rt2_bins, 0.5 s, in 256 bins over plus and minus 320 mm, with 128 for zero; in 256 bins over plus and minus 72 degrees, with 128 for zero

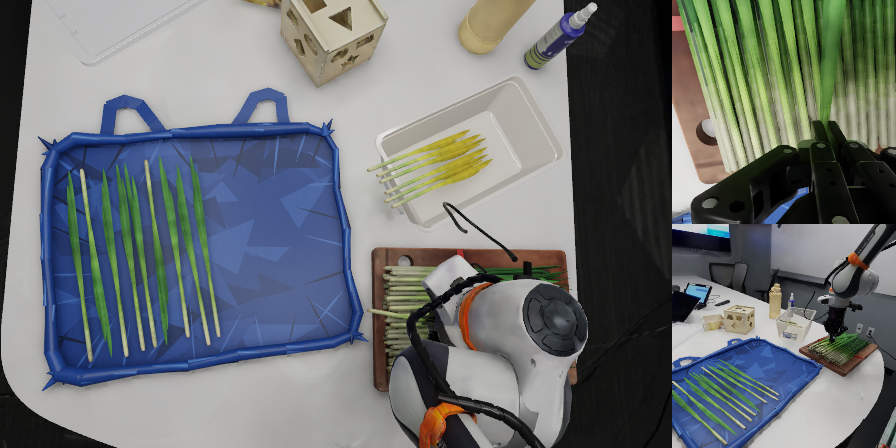R 401 -79 105, -4 -1 -100, -98 19 4, 6. Camera 435 198 853, 17 -15 -97, -1 -99 15

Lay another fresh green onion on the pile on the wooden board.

0 122 117 112 128 128 137 255
